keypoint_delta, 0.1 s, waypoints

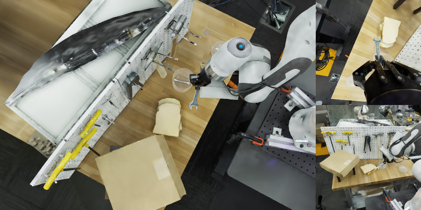R 161 1275 275, -24 96 -15, -97 -24 4, 14. Camera 1410, 0 99 16, 100 0 0

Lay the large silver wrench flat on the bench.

R541545529485486459511494465
